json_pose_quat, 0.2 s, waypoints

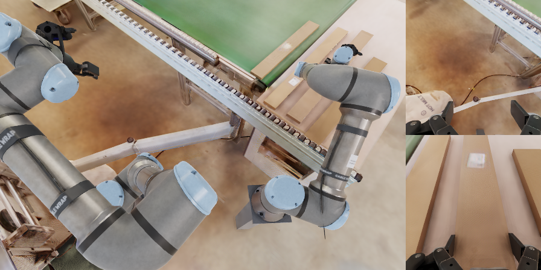R 743 -836 33, 45 -45 -77, -71 -71 0, 82. L 367 368 423, 46 1 -89, 2 -100 0, 88. Camera -166 -24 962, 48 -1 -88, -4 -100 -1
{"right": {"position": [0.743, -0.836, 0.033], "rotation": [0.131, 0.869, -0.360, 0.314], "gripper": 0.082}, "left": {"position": [0.367, 0.368, 0.423], "rotation": [0.001, -0.972, -0.011, -0.235], "gripper": 0.088}}

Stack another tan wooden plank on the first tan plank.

{"right": {"position": [0.745, -0.836, 0.033], "rotation": [0.131, 0.868, -0.360, 0.317], "gripper": 0.088}}
